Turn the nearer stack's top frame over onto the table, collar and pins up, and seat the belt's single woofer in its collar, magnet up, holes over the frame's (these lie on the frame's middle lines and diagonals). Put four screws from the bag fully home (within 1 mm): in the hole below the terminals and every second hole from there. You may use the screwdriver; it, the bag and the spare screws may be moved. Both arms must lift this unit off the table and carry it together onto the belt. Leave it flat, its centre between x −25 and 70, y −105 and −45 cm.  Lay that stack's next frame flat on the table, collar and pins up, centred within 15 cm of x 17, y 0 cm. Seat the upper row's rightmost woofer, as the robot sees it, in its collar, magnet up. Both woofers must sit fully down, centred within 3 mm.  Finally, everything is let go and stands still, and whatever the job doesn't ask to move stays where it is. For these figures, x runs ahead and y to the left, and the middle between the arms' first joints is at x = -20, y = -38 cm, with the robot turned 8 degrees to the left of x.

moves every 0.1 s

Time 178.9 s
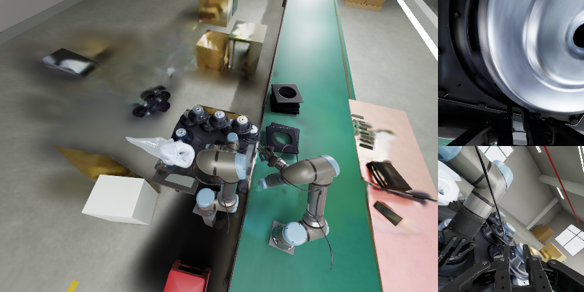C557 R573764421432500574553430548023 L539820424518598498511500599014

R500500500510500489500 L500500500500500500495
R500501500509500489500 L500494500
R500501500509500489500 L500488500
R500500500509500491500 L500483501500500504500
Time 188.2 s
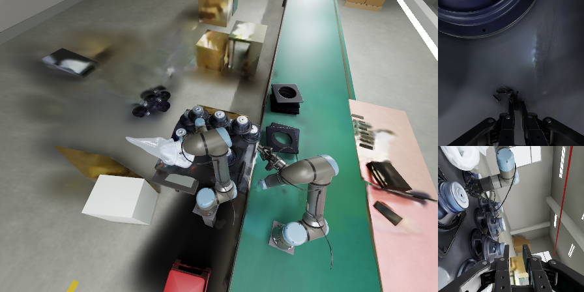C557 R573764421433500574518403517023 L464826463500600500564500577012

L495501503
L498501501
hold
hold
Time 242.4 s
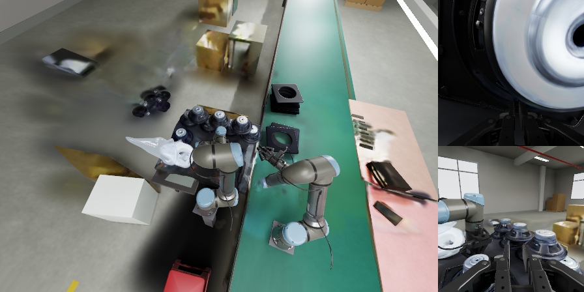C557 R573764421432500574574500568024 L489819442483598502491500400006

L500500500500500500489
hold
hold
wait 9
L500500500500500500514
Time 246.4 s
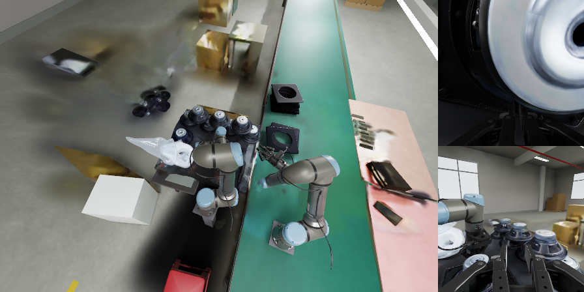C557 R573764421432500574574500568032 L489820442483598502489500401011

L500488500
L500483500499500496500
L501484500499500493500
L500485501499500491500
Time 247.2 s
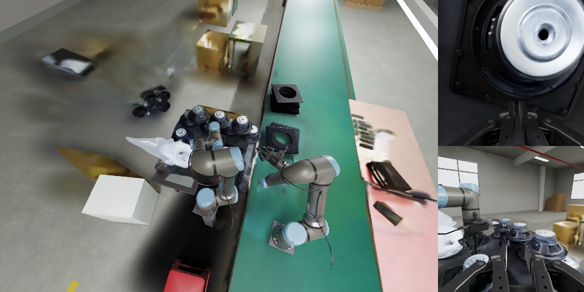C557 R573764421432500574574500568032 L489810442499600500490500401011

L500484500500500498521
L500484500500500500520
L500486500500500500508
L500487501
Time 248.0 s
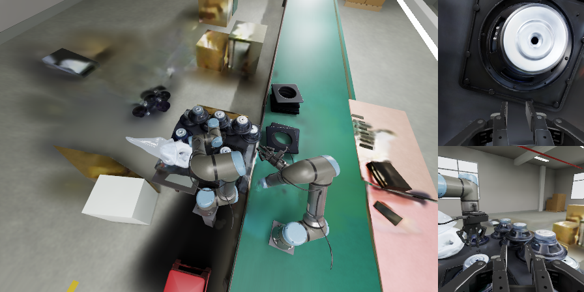C557 R573764421432500574574500568032 L489801442500600500490500401032

L500492500
L500493500
L500494500
L500494500
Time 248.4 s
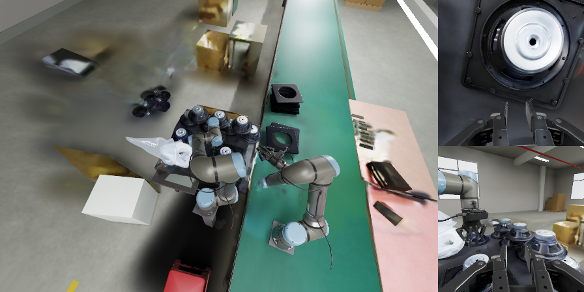C557 R573764421432500574574500568032 L489798442500600500490500401032

L500494500
L500495500
L500495500
L500496500
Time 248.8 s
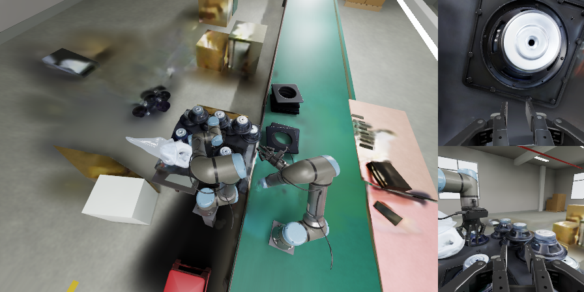C557 R573764421432500574574500568032 L489797442500600500490500401032

L500496501
L500497501
L500497500
L500497500
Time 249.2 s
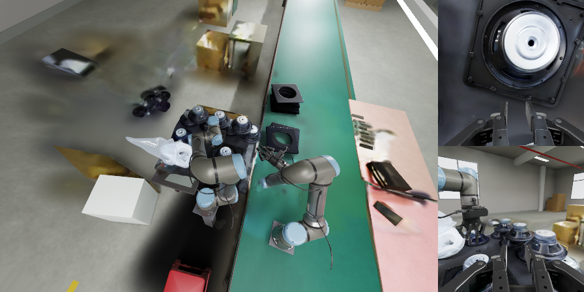C557 R573764421432500574574500568032 L489795442500600500490500401032

L500497500
L500497501
L500497500
L500497500
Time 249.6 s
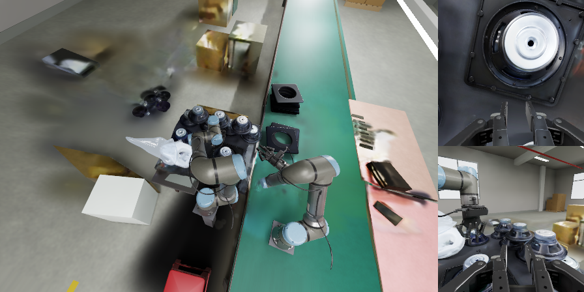C557 R573764421432500574574500568032 L489794442500600500490500401032

L500497500
L500497500
L500497500
hold
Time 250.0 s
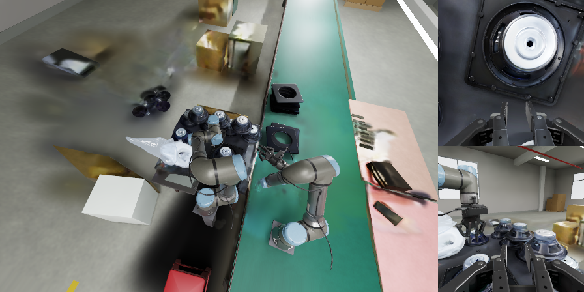C557 R573764421432500574574500568032 L489793442500600500490500401032

hold
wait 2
L501503500499502498500
L503510499496505494500
L505520497492509487500
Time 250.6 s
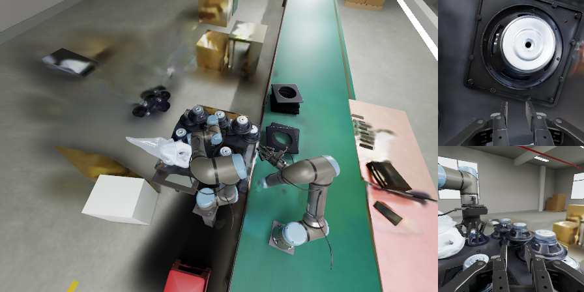C557 R573764421432500574574500568032 L490795441504600497486498401032

L507526495489513481500
L508528495489514476500
L509526497491514473500
L509523500493512471500
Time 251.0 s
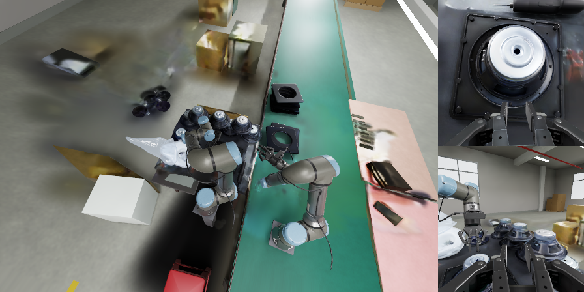C557 R573764421432500574574500568032 L493803440527595483470492405032

L507517502496509473500
L505511503499506478500
L503506502500503486500
L501503501500501493500
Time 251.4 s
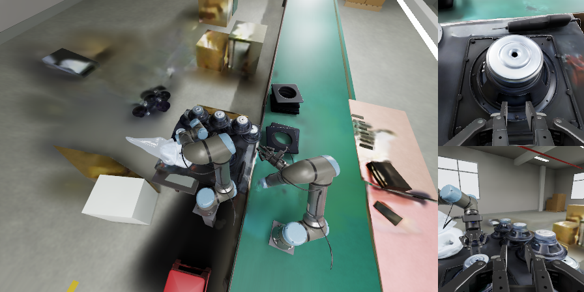C557 R573764421432500574574500568032 L495808441551583477460499408032

hold
hold
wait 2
R499501501
R495505505498500498500
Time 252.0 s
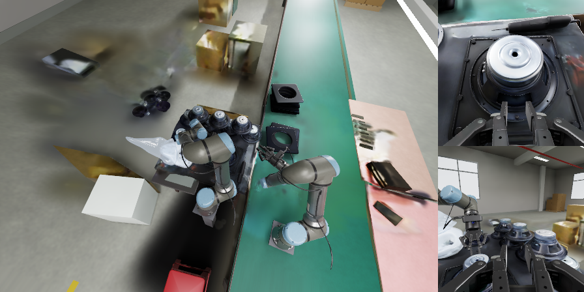C557 R573765421432500574574500568032 L495808441553582477460500408032

R490509510496499496500
R484514514494498494500
R480517517493498493500
R475523519491497491500
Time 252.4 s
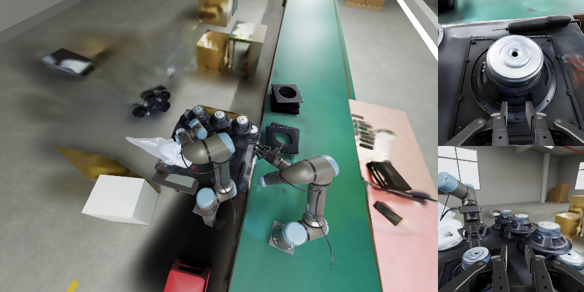C557 R567771426432511572572500569032 L495808441553582477460500408032

R472526520490496489500
R469529519489495487500
R467531516489495485500
R466533512488494484500
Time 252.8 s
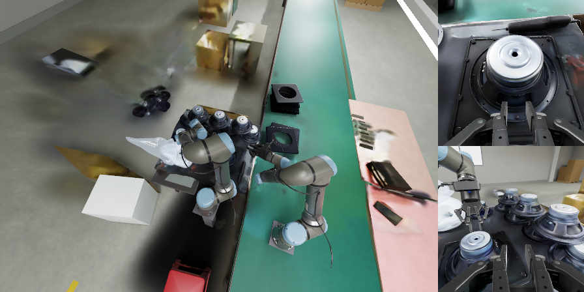C557 R558780432431530566569499572032 L495808441553582477460500408032

R466534508488492484500
R466534504488491484500
R467532499488491484500
R470530494489491483500
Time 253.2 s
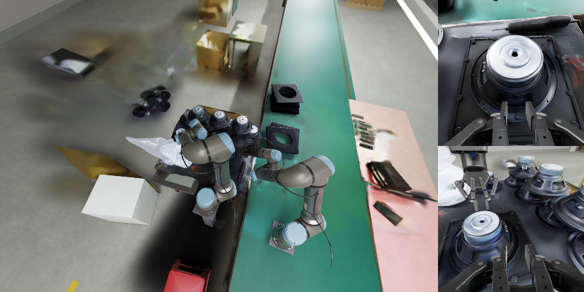C557 R545795433434556551560497580032 L495808441553582477460500408032

R473528490489490484500
R476525488490489485500
R479521486490490486500
R483517485492491487500
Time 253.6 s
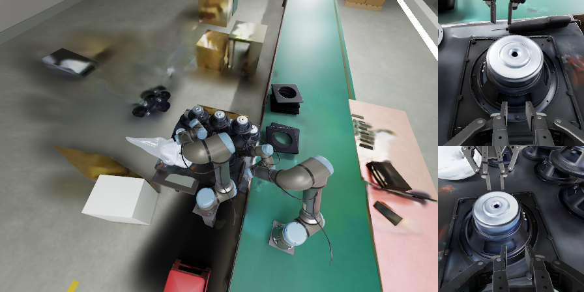C557 R537804429441573534549498587032 L495808441553582477460500408032

R486514485493492489500
R490511487494493492500
R492507490496494494500
R495503493498496496500
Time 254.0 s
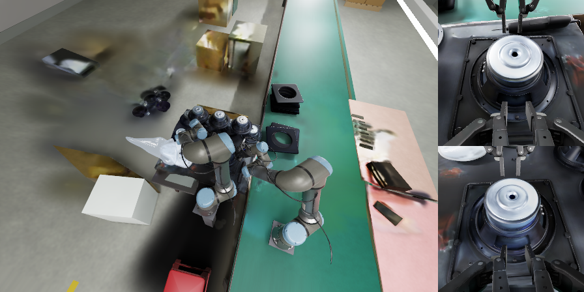C557 R533809425447581524541500591032 L495808441553582477460500408032

R497500497
R499498499
R499498500
hold
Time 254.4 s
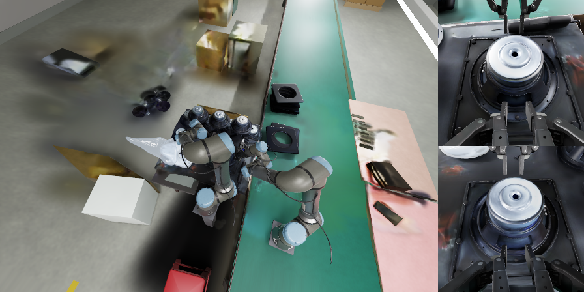C557 R533808424448582523540500592032 L495808441553582477460500408032

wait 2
R496504502 L504505499
R493509504 L507509498
R492511505 L508511497
R494510503 L507510498
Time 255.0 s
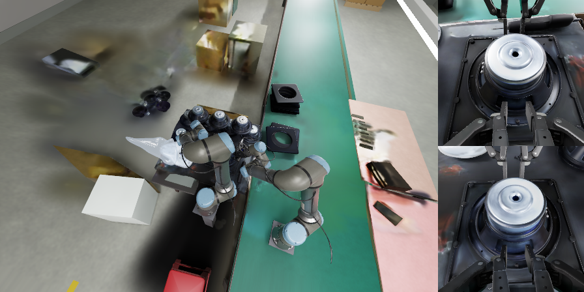C557 R531810425448582523540500592032 L496811440553582477460500408032

R494509503 L507509498
R494509502 L507509498
R495509503 L506508498
R496509502 L505507498
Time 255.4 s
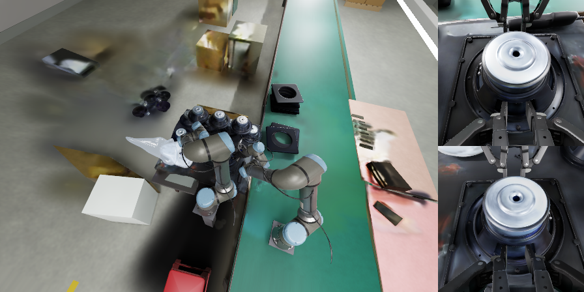C557 R529813426448582523540500592032 L499814439553582477460500408032

R496509502 L505507498
R497506501 L504504499
R497505501 L504505499
R497506501 L504504499
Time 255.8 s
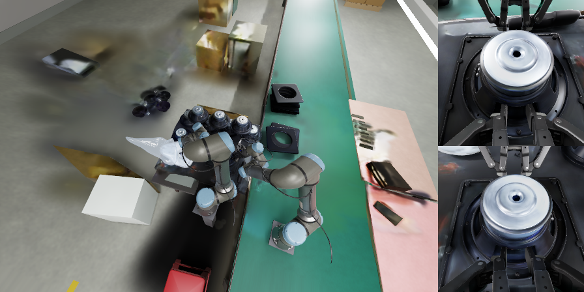C557 R528815427448582523540500592032 L500816439553582477460500408032

R497506501 L503505499
R498504501 L502502500
R499502501
R498501501 L502499499
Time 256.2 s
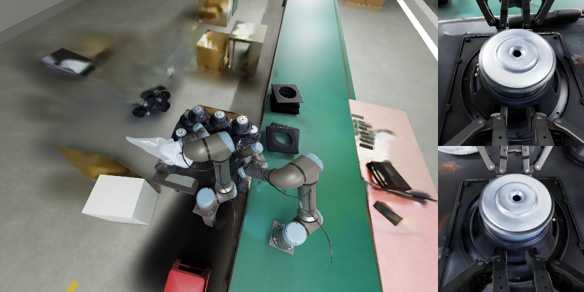C557 R527816427447582523540500592032 L501817438553582477460500408032

R497499501 L503498499
R498495501 L503493499
R498491500 L502489500
R499487500 L501486500
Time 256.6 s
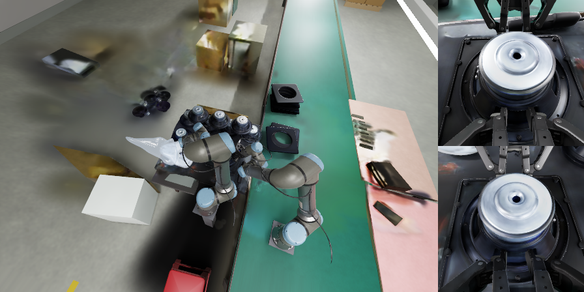C557 R527815427448582523540500592032 L501815438553582476460499408032

R498485501 L501486501
R499489501 L501490501
R499493501 L501495501
R499497501
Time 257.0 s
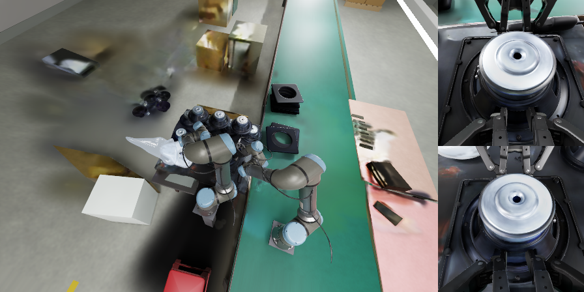C557 R527812427448582523540500592032 L501812438553582477460500408032

R499498501
R499498501
R499498501
R499498501
R499498501
R499498501
R499498501
R499498501
R499498501
R499498501
R501493500 L503493499
R503487499 L504487498
R504482498 L506483497
R505482498 L507483497
